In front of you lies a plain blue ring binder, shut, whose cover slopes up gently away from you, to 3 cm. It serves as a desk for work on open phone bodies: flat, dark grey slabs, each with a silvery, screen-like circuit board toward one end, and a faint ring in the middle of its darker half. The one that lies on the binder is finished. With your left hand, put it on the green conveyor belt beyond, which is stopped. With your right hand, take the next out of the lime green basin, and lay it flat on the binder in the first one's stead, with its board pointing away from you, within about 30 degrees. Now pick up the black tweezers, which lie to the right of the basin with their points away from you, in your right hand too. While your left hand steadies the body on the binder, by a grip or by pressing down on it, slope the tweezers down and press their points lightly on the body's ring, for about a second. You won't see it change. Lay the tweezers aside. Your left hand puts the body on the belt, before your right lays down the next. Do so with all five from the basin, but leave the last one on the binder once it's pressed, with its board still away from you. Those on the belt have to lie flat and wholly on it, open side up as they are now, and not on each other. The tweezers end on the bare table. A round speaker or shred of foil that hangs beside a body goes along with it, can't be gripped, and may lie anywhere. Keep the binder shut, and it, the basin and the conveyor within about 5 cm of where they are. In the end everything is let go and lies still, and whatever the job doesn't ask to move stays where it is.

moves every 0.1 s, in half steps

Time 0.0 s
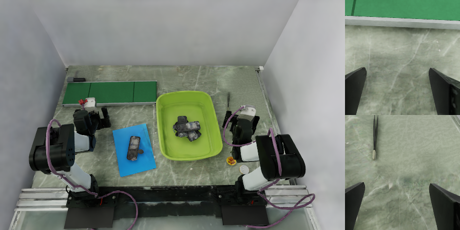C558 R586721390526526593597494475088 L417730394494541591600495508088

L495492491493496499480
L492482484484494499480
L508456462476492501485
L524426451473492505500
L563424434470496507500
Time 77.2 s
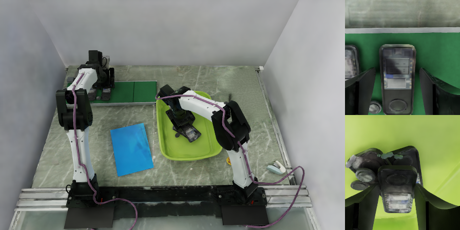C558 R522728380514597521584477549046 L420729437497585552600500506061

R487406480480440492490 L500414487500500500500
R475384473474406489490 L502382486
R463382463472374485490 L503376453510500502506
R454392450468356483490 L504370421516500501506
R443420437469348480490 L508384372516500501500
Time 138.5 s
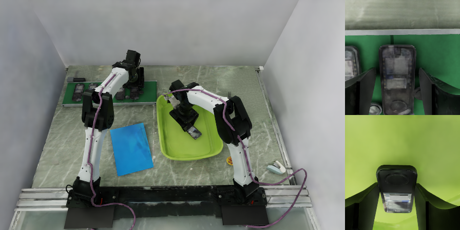C558 R525734383496600505573500568046 L457730440497585553600501505060

R498498501500500500485
R500498500500500500485
R500496500500500500485 L500496500
hold
R504466498497492499490 L500472496498500501500
R509436495496486497490 L498446492
R521392501498458496490 L501412488500502500500
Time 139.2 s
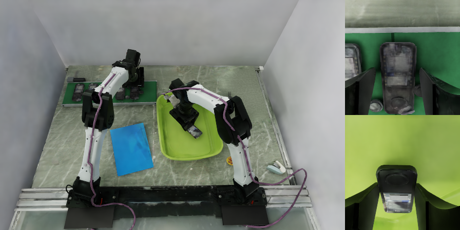C558 R525731383497600503571500571046 L457728439496586552600501505061

R532360506499434494490 L503384489505504497500
R528346501501404493490 L483382464511506494506
R518340495503384494490 L462382439515508494506
R475380468505370493490 L430396399515508494505
R434422442504360491490 L408396397522508495500
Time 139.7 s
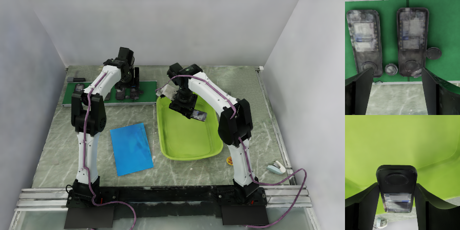C558 R524708385496600506523495597046 L450718425498587548600501504067

R392458414503354489490 L400412394522506495500
R371474407504352491490 L400434394519506497500
R367474413506356495490 L413456401513506500500
R368474419507358496490 L424468404511506499500
R367486425507362496490 L445476432509506500500
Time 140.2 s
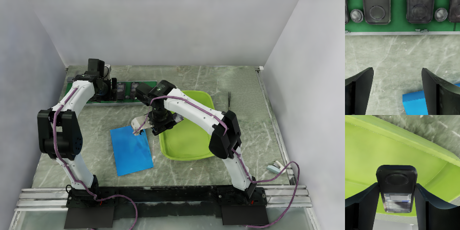C558 R498702366494600505437492578046 L429712402497586550600500506067

R364506424505364493490 L461482450507504501500
R366548423506378490490 L476484476508504503500
R367578425504392491490 L485490485505502502500
R389606433503418492490 L495488494507502501500
R399618448502438495490 L497482499509502500500
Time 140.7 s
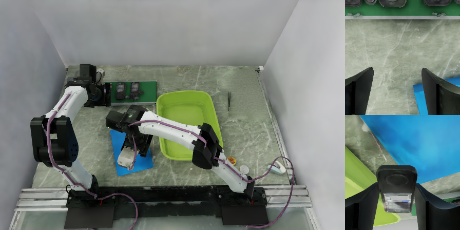C558 R476710350496600503403496524046 L424712397496587549600501507067

R426610471502462499490 L501480502509504500500
R450600485502478499490 L501478502509504500500
R470578499503490501490 L501476502509502500500
R487566505502496499490 L501476502509502500500
R496556505 L501478502509502500500
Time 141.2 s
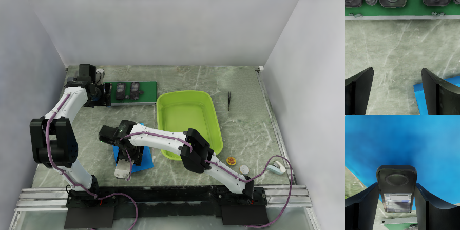C558 R466727346496600503400496508046 L424711397496586551600501506067

R499550503 L501486502506502499500
R501542502498498496490 L501496502
R503538501497498495490 L501504502
R504534500497498495490 L500508500
R504528500497498495490 L500508500
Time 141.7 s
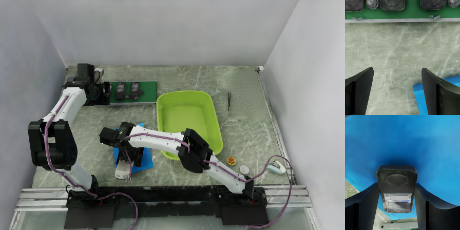C558 R465730346497600503400496508046 L425709397497585553600500505067

R504522500 L500506500
R504520500 L500506500
R504516500498498496523 L500506500
R504514500498498496523 L500506500
R504512500498498496521 L500506500
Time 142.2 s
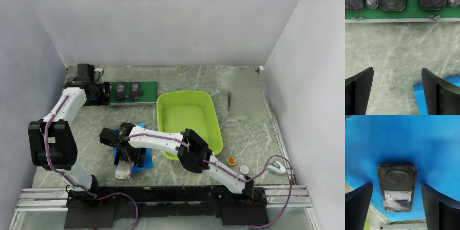C558 R465731346497600503400497507067 L425709397497585553600500505067

R504508500 L500506500
R513478503500502496500 L500506500
R520446503502506495500 L500504500
R542406521508518494500
R568376537512530494500
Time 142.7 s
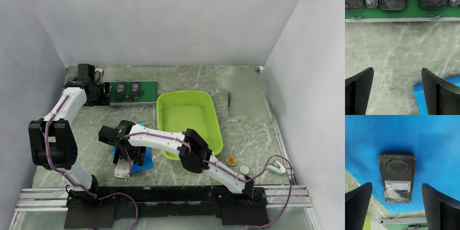C558 R465727347497600504400497507068 L425710397497585552600500505067

R600360554517546494500
R620336566521558498500
R622322588531576513500
R621324600537590524500
R629364607544610533500
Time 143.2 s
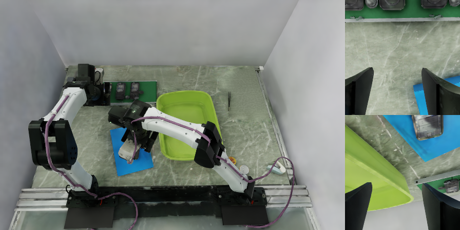C558 R482702360498598518410491542068 L425710397497585552600500505067

R644410608546624537500
R656454606547634539500
R647466611553638549500
R639468613558636560500
R637464614563632569500
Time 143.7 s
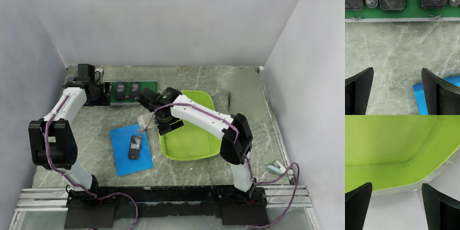C558 R512699376506591540464465586068 L425710397497585552600500505067

R636458615565628579500
R634456615568622584500
R625458616566616594500
R619460617567608600500
R615460618568600606500 L509490491506496503500
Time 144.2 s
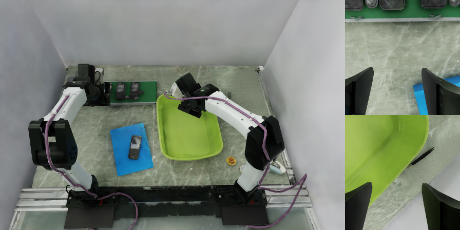C558 R541698394509578562545442568068 L425710397497585552600500505067

R614458621570594610500 L518482482512492505500
R615468618571586612500 L548486453514494506500
R617478617571582612500 L576484429519494506500
R613498610573568606466 L603492411522498504500
R608506609575560601466 L611500405524496503500
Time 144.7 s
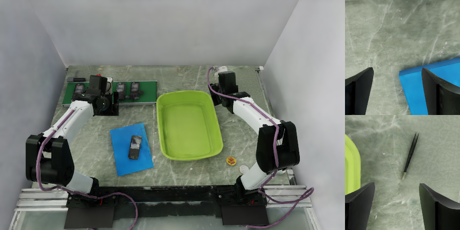C558 R569705411511562578595469511048 L437711384496583556600503502067

R583534590567544578474 L610520403521494501500
R561558579554530557500 L608534404520494499500
R535566559539518536500 L593550409514494502500
R521558545531512525500 L580558416513494503500
R517520538528510515500 L557544441510494502500
